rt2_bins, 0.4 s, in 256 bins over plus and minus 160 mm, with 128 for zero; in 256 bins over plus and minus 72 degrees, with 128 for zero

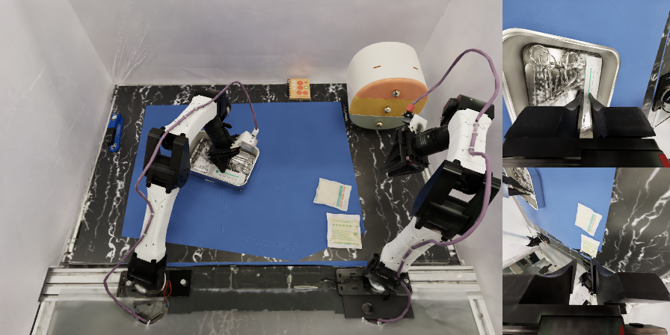R 264 -348 175, 16 57 -81, 0 -82 -58, 31. L 355 118 38, -42 -37 -83, -91 22 36, 8. Camera -174 15 944, 50 2 -86, 0 -100 -2

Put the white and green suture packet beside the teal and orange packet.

0 128 128 128 128 128 128 170 129 128 133 127 128 128 255
